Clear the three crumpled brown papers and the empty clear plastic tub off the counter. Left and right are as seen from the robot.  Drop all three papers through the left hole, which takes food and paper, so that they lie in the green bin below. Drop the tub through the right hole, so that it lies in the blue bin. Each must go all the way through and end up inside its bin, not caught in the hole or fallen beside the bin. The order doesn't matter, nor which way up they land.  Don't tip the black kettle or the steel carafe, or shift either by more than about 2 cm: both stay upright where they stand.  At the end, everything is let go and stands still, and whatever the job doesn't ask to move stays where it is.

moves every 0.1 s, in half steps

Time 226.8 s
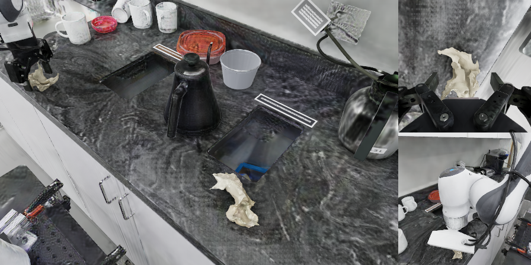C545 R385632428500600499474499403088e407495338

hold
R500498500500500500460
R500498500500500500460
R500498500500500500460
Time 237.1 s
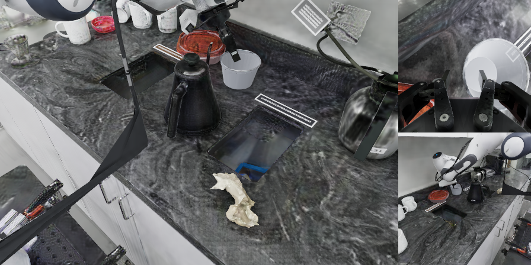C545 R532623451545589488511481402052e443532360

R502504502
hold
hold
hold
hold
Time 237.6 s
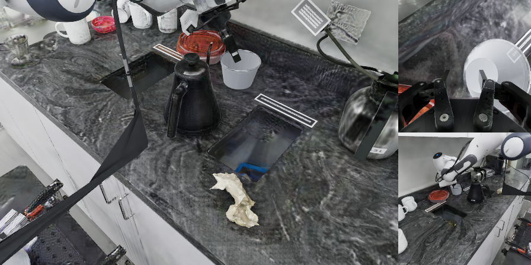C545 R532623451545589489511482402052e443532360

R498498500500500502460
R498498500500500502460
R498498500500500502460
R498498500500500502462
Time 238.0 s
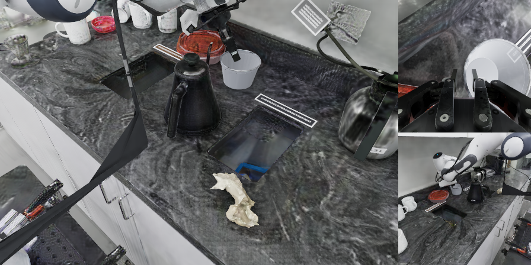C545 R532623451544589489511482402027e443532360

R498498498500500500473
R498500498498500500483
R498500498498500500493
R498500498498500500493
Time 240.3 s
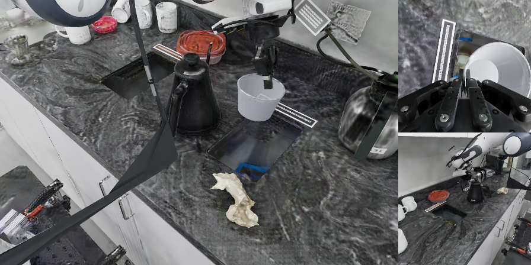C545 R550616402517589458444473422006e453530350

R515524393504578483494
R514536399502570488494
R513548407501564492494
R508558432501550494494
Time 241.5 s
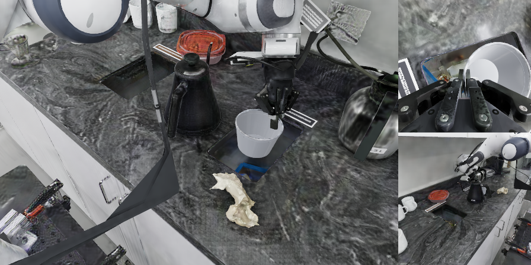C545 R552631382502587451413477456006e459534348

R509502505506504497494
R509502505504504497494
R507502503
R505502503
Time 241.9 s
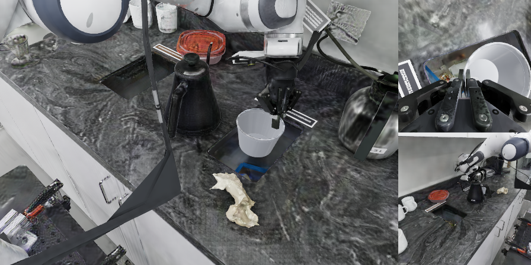C545 R553631382501588453412479457006e459534348

R500504502
R500502502
hold
hold
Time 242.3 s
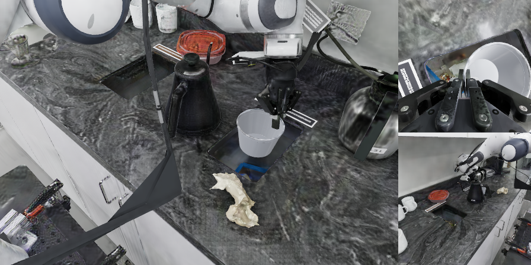C545 R553631383502588453412479457006e459535348

hold
hold
hold
R498500498500500500533
R498500498500500500533
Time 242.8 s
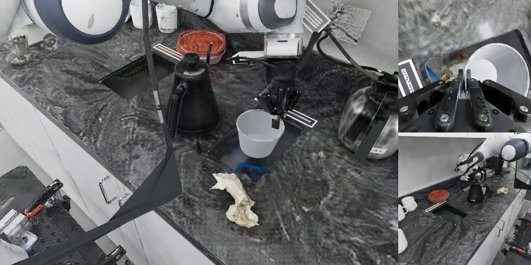C545 R553631383502588453412479457013e459535348

R498500498500500500530
R498500498500500500520
R498500498500500500511
hold
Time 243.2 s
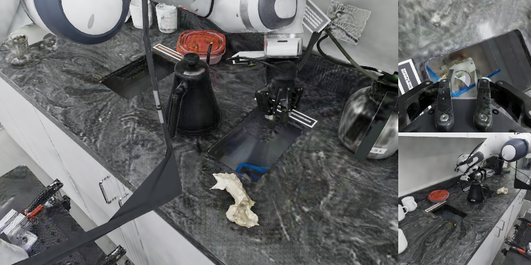C545 R553631383502588453412479457039e459535348

hold
hold
hold
hold
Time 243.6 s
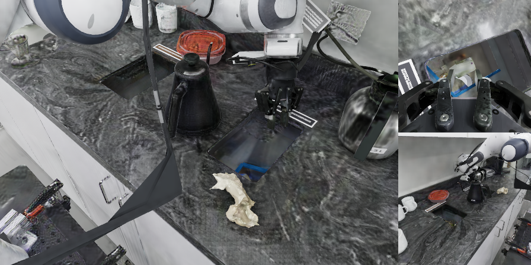C545 R553631383502588453412479457039e459535348

hold
hold
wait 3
R500496500
R499472490504500499540
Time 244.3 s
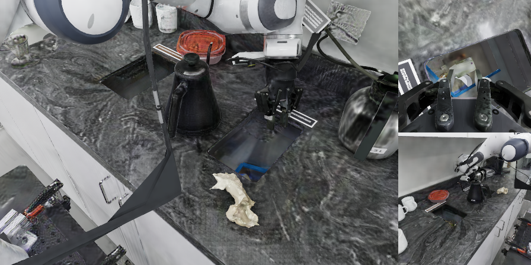C545 R553632383502588453412479457041e459534348

R497450482506500501540
R482432446512502502540
R468422416517504504535
R439438375523502503526
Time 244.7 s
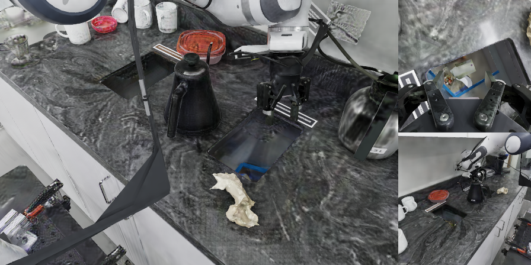C545 R554623376503590457411483458077e456524343

R413456349527500502516
R387472335533498501506
R357490323535496503500
R330506319536496513500
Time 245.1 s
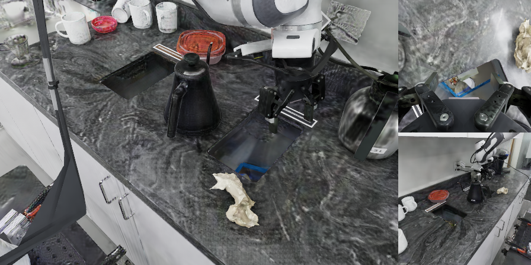C545 R551611358511596473410498457088e445502327

R310522320535496521500
R317538343536496523500
R355526380537496515500
R406512423533496505500
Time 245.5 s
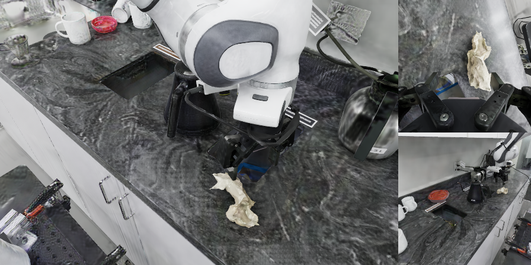C545 R530617335500599488409495458088e433490311

R438504450529494502500
R468498476518494499500
R489494492510494499500
R504490501506494497500
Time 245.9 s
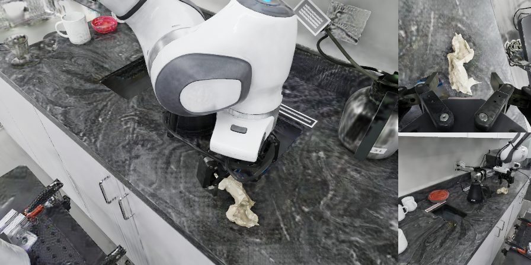C545 R521619328499600499409498458088e427487304

R513488504504494497500
R515488504
R514490502
R512492500
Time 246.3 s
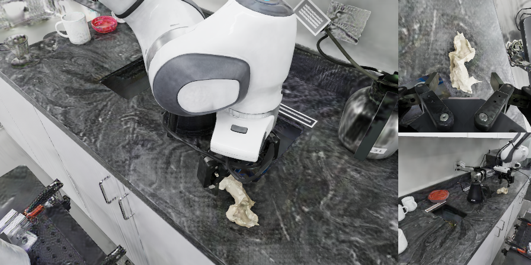C545 R521618329500600500410500456088e426487304

R510494501
R506498501
hold
hold
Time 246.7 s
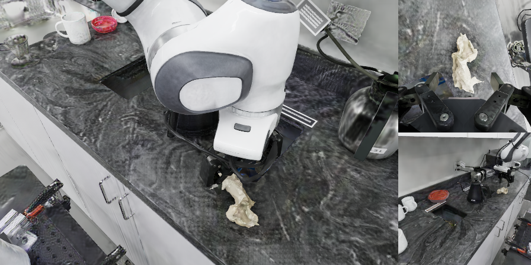C545 R522617329501600501410501456088e426487304

hold
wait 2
R500522498
R500544500496502503500
R500560500
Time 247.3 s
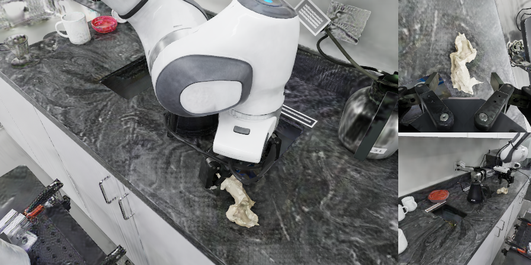C545 R521620329499600500410499456088e428487305

R504570501
R508568501
R508562499
R508550499
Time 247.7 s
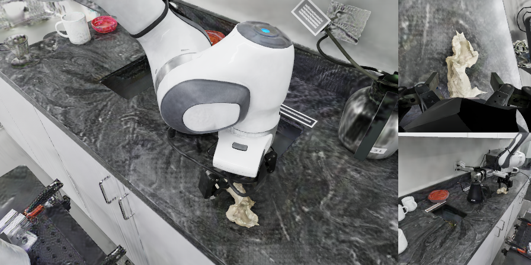C545 R521629329498600499410498457088e433490309

R508540499
R506524499
R506512499
R506504499
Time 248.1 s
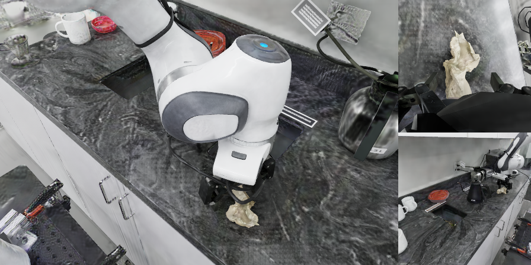C545 R521633329498600499410497457088e436491310

R506502501
R506500501
R504502499
hold
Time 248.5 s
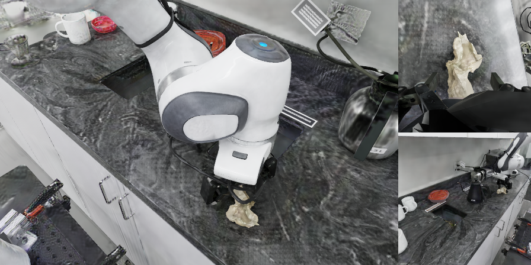C545 R522632329499600499410499456088e436491310

hold
R496502499
R496502501
hold
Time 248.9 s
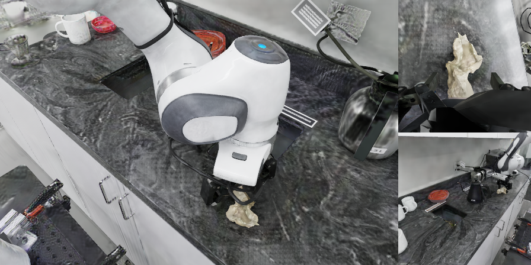C545 R522633329500600499410499456088e436491310

hold
hold
R500498500500502502460
R500498500500502502460
R500498500500500502460
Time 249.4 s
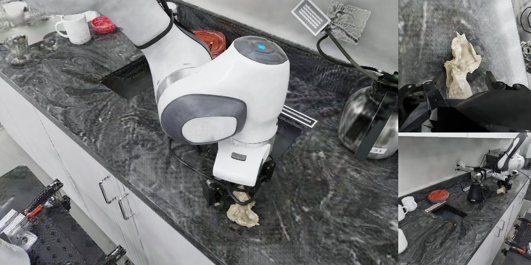C545 R522633329499600499410499457069e436491310

R500498500500500500460
R500498500500500500460
R500498500500500500460
R500498500500500500460
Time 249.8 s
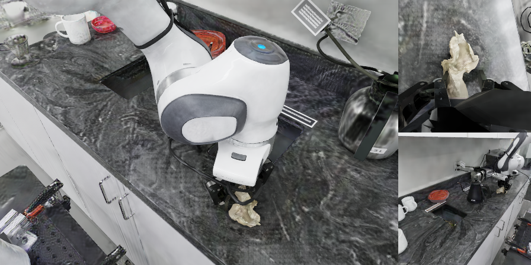C545 R522633329499600499410499457051e436491310

R500498500500500500460
R496476501500498500460
R492456501500494500490
R471424510502488500490
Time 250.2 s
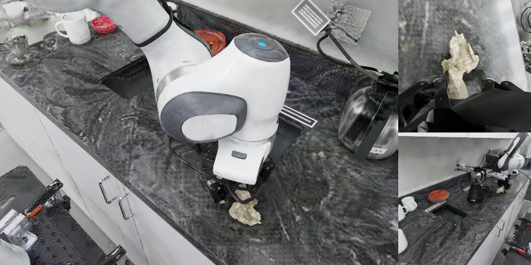C545 R522632329500600500410500456051e435491310

R450398517502480500490
R410386533502472498490
R376386548503466495490
R345400561505460493490
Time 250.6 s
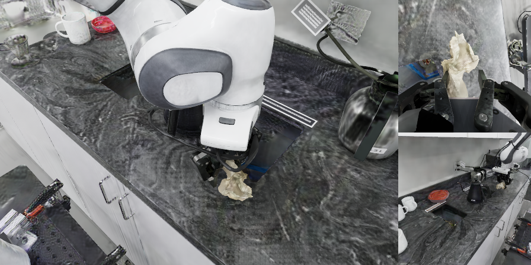C545 R513617336500600502417501444051e421486302

R330414567505460493490
R325432574505458491490
R327446578503458492490
R337462586503458490490
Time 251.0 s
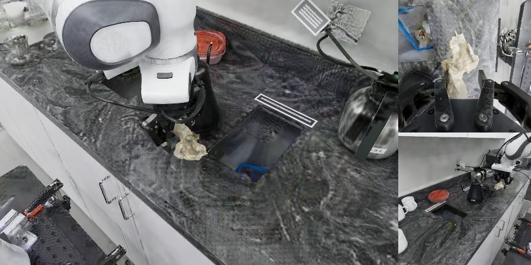C545 R493607348502600505429505429051e403483291

R346472593503458490490
R362486609501460492490
R376494623501462494490
R399508640501462494490
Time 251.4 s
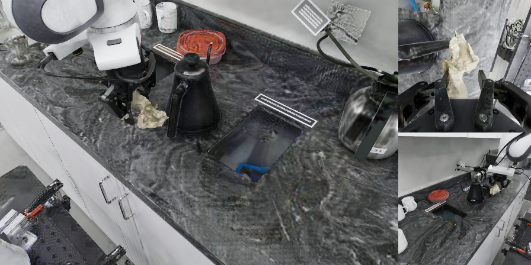C545 R471604364505600506448508415051e394485285

R419520653501464496490
R446532668499464496490
R466542681498464498490
R483550690498464500490
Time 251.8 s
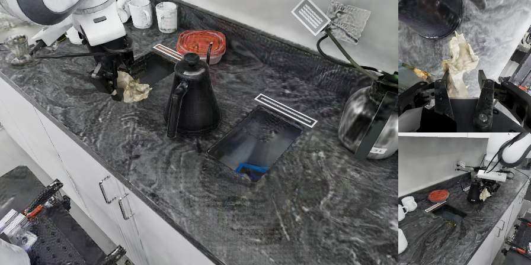C545 R459606388507599509470510405051e400484295

R496556697496462501490
R509558699496458499490
R515558700495454495490
R519558701495450495490
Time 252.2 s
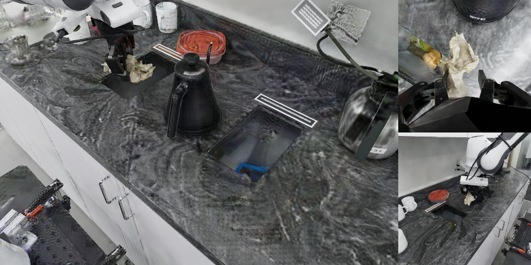C545 R457612415506599509491510401051e413486316

R519560701497448492490
R521566689497450492490
R523574674497452492490
R524584648495458493490
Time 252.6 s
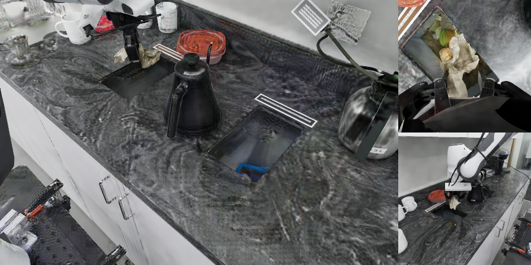C545 R459619440507599511516510402051e422496335

R522590624495464493490
R522590594495472493490
R519588572495478495490
R515574550497484494490
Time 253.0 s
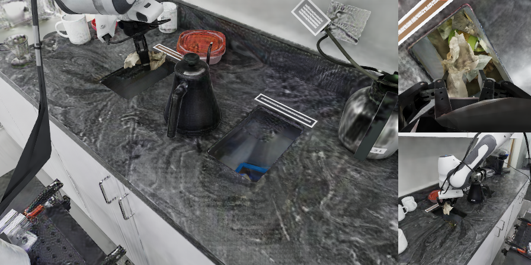C545 R461631452507599510529508405051e429506347

R513560536499488494490
R510540527499492494490
R507524519499494494490
R506512515501496494490
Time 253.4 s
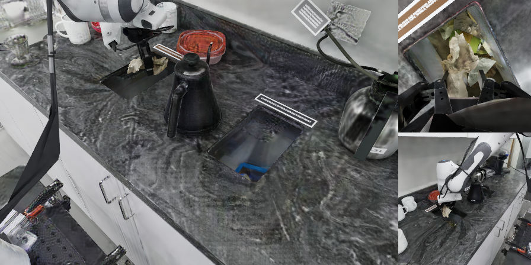C545 R462636454506599510531508405051e431510351

R506508513501496494490
R506508511501496494490
R503510508
R503510506
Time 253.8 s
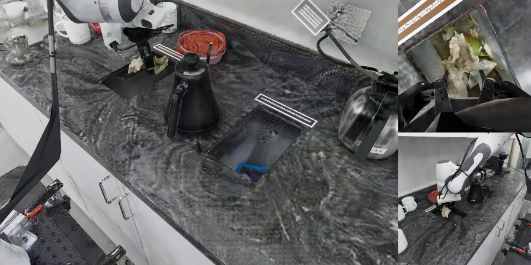C545 R462637455508599511533507406050e430511351

R503506504
hold
hold
hold
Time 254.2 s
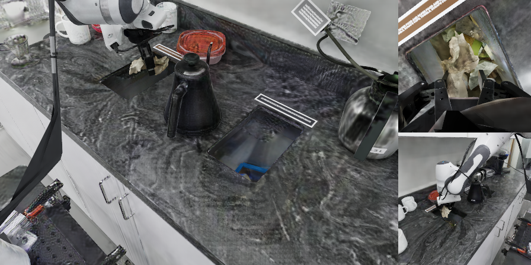C545 R463638456509599511534507406050e430512352

hold
hold
hold
hold
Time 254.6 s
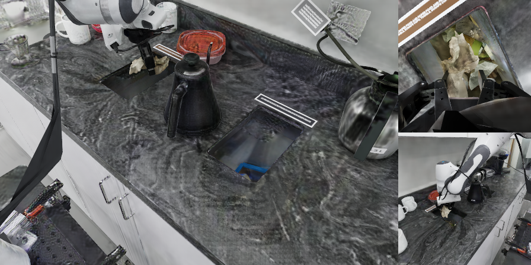C545 R463637456509599511533507406050e430512352

hold
hold
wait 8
R498498498498500500532
R498498498498500500532
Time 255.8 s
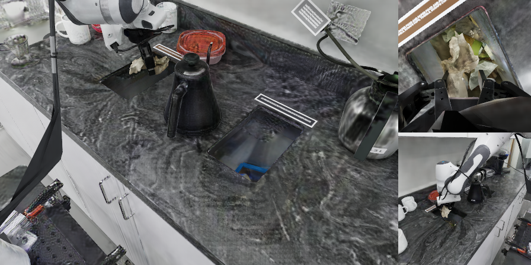C545 R463637456509599511533507406050e430512352

R497498496498500500532
R497498496498500500524
R499498496498502500514
hold
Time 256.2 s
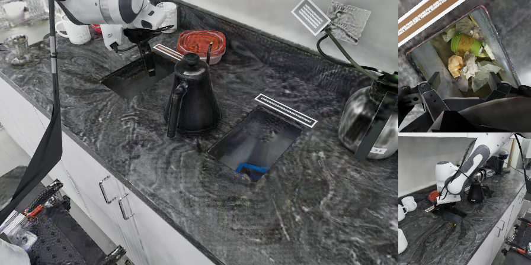C545 R463637456509599511533507406083e430512352

hold
hold
hold
hold
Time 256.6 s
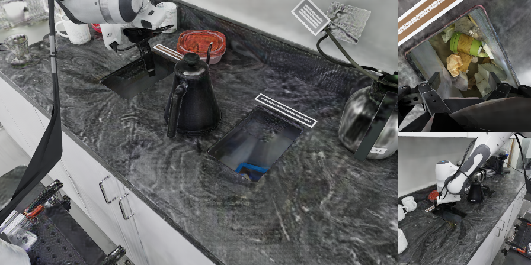C545 R463637455509599510532507406083e430511352

hold
hold
hold
hold
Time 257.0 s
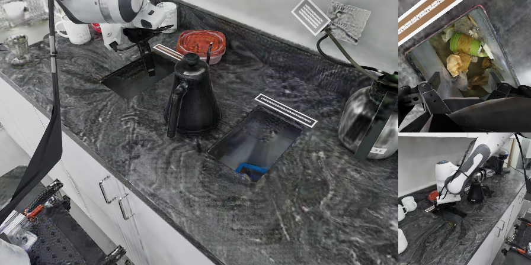C545 R463637455509599510532507406083e430511352

hold
R495478495
R490456489
R471428468
R451408444
R429406415
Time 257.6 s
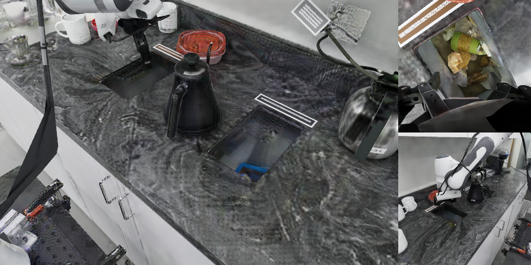C545 R461630454510599510533506406083e428507349

R414410393
R413426389
R420438392
R434454409
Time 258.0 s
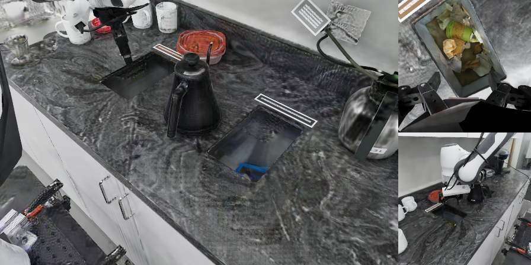C545 R449617441510599509533506406083e419495335

R447464425
R464478449
R479490469
R488496484
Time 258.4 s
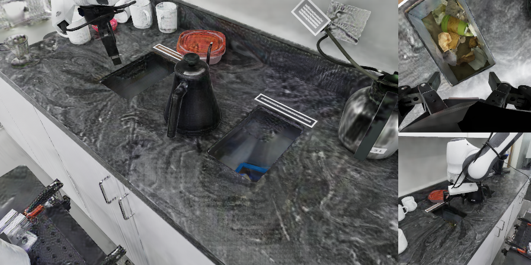C545 R444613434511599509533505406083e415490327

R491500493
R492502497
R492500499
R494500501
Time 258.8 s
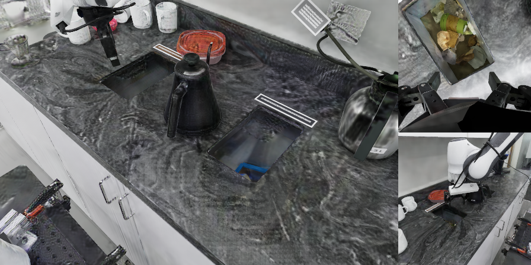C545 R444613433510599509532505405083e415490327

R496498503
hold
hold
hold
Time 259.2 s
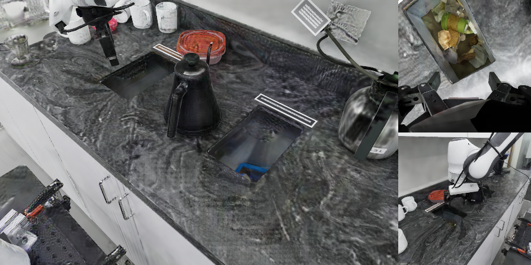C545 R443613433509599510532506405083e415490327

hold
hold
hold
hold
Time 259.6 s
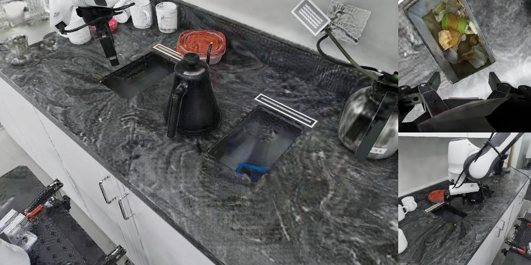C545 R443613433509599510532507406083e415490327

hold
hold
hold
hold
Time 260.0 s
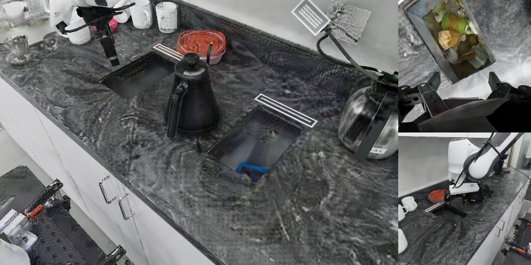C545 R443613433509599510532507406083e415490327

hold
hold
hold
hold
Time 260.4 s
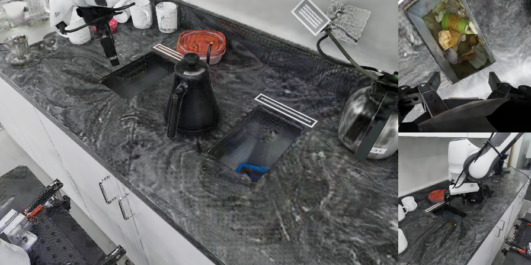C545 R443613433509599510532507406083e415490327

hold
hold
hold
hold
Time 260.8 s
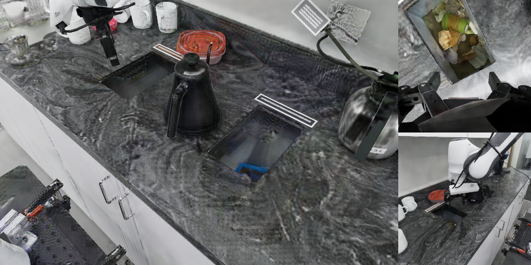C545 R443613433509599510532507406083e415490327

done
